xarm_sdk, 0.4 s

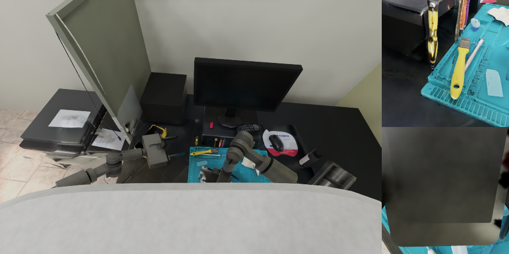R 306 -154 59, -1 0 -100, 91 -41 -1, 74. L 466 61 138, 35 -89 -30, -93 -37 2, 94. Base. Camera 63 0 910, 56 0 -83, 0 -100 0
right.set_servo_cartesian([306.4, -154.1, 58.6, -179.4, 0.0, 65.5])
right.set_gripper_position(670)
left.set_servo_cartesian([466.5, 61.4, 137.6, 176.7, -72.2, -65.1])
left.set_gripper_position(849)
base.move(0.0, 0.0, 0.0)

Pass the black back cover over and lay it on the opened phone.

right.set_servo_cartesian([305.2, -155.0, 50.0, -180.1, 0.1, 65.8])
right.set_gripper_position(624)
left.set_servo_cartesian([468.3, 62.1, 137.2, 178.2, -72.1, -66.4])
left.set_gripper_position(850)
